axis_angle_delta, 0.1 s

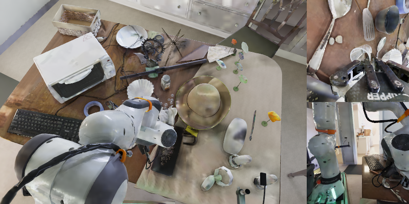R 458 -130 63, 48 34 -81, 66 48 59, 12. Camera 82 -193 1038, 46 1 -89, 3 -100 0

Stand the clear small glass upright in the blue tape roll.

position: 0.1 -0.1 2.4; rotation: -0.23 0.91 0.35 1.2; gripper: 0.0
